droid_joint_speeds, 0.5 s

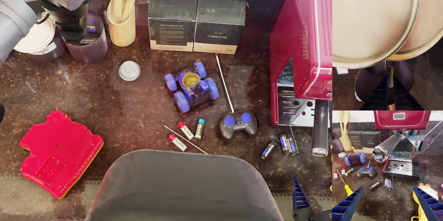R joints 66 -45 -12 -137 6 -17 -46, 238 -314 124, 92 27 -28, 28 -96 -1, 103. L joints -82 45 -61 -53 75 77 -30, 568 225 89, 24 7 -97, 97 3 24, 13. Camera 61 -13 931, 34 2 -94, 7 -100 0

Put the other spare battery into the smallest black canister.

[0.00, 0.00, 0.00, 0.00, 0.00, 0.00, 0.00, 0.00, 0.03, -0.10, -0.01, 0.19, -0.01, -0.09, 0.09, 1.00]
